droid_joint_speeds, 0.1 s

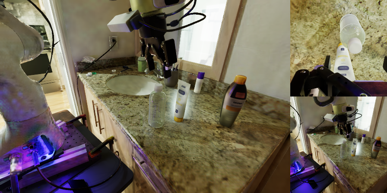R joints -41 -32 1 -157 7 138 -27, 320 -254 200, 21 -9 -97, 32 95 -2, 88. Camera -17 -506 327, 66 61 -45, 68 -73 2

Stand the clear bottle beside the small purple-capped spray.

[0.00, -0.01, 0.00, -0.02, 0.01, 0.01, 0.03, 0.00]
